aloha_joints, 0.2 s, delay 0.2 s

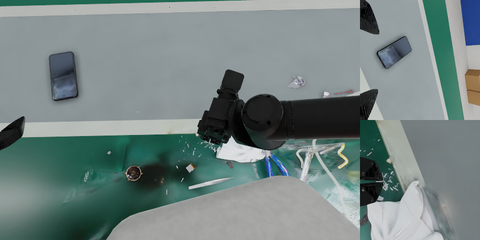R joints 100 -148 -68 -110 -161 -15 -65, 347 -63 30, 0 0 -100, -35 -94 0, 2. L joints 11 15 44 -132 -19 55 -80, 383 438 207, 76 -31 -57, -38 -93 1, 92. Camera 153 28 851, 30 0 -95, 0 -100 0
[0.193, 0.254, 0.775, -2.307, -0.326, 0.967, -1.405, 1.00, 1.749, -2.581, -1.178, -1.919, -2.811, -0.255, -1.134, 0.02]

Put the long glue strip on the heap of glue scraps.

[0.193, 0.254, 0.775, -2.307, -0.326, 0.967, -1.405, 1.00, 1.796, -2.583, -1.204, -1.890, -2.778, -0.238, -1.145, 0.00]
